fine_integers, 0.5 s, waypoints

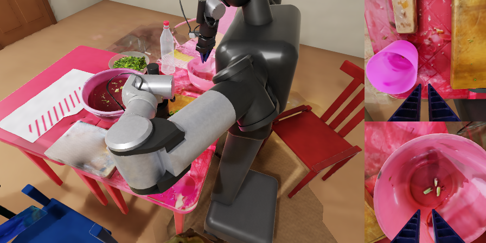R 245 -356 158, 12 -5 -99, -37 -93 0, 19. L 221 233 145, 0 0 -100, 2 -100 0, 12. Camera -8 623 793, 24 -62 -75, -93 -37 1
24544,-35569,15761,30564,-5911,1900,1876,22137,23315,14482,-31404,-327,66,1199

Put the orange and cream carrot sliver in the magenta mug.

24544,-35569,15761,30562,-5905,1914,1980,23700,4868,11340,-30188,8838,84,1074
